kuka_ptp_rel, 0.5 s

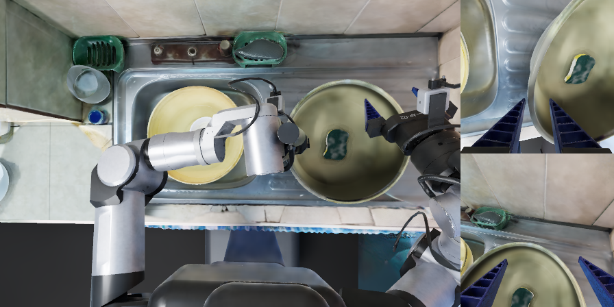R joints -18 -47 -27 -134 -59 94 -77, 427 -312 353, 76 20 -62, 23 -97 -2, 103. L joints -81 24 -55 -93 76 87 2, 323 -107 231, 3 -29 -96, 9 -95 29, 37. Camera 297 -7 1033, 1 7 -100, 0 -100 -7

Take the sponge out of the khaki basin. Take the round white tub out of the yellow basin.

R: PTP_REL {A1 0.75, A2 -7.08, A3 8.31, A4 -3.93, A5 0.96, A6 1.11, A7 15.37}
R: GRIP(98.9)
L: PTP_REL {A1 -0.38, A2 6.61, A3 1.90, A4 -4.32, A5 3.84, A6 4.87, A7 3.92}
L: GRIP(37.1)
